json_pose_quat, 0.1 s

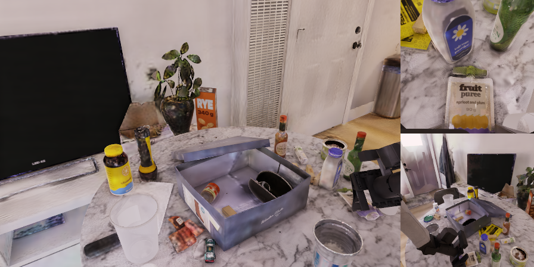R 299 -149 25, 57 -40 -72, -58 -82 0, 72. Camera 181 599 586, 66 -60 -45, -69 -72 -4
{"arm": {"position": [0.299, -0.149, 0.025], "rotation": [0.112, 0.885, -0.281, 0.355], "gripper": 0.072}}

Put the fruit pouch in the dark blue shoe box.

{"arm": {"position": [0.303, -0.158, 0.040], "rotation": [0.151, 0.902, -0.278, 0.294]}}
